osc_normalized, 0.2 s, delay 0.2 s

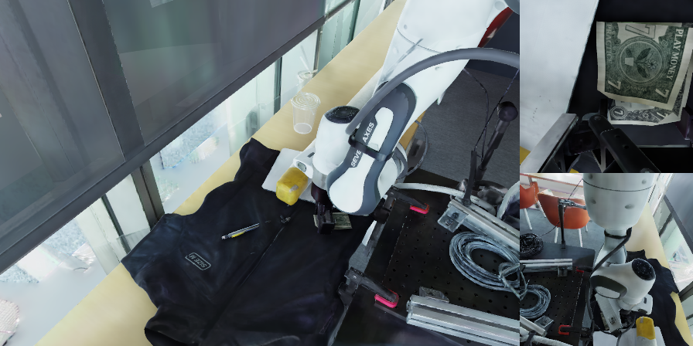R 482 -8 16, 1 0 -100, -54 84 0, 61. Camera 298 551 747, 40 -60 -69, -83 -55 0

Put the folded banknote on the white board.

[0.055, -0.148, 0.011, 0.010, 0.003, -0.209, 0.53]
